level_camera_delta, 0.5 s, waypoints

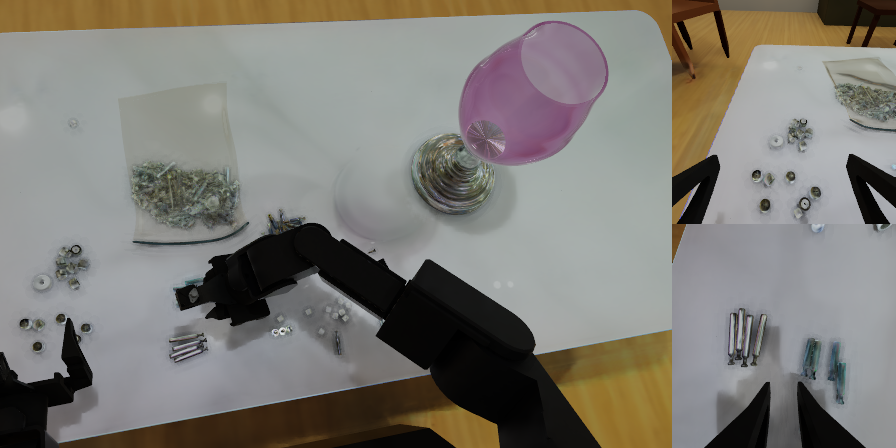R -38 878 141, -51 83 -22, -38 2 93, 21. L -264 795 85, -19 36 91, 98 -2 21, 99. Camera 920, 17 94 31, 98 -18 0

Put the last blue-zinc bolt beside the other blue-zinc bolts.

R598494500508434492499 L500500500500500500499
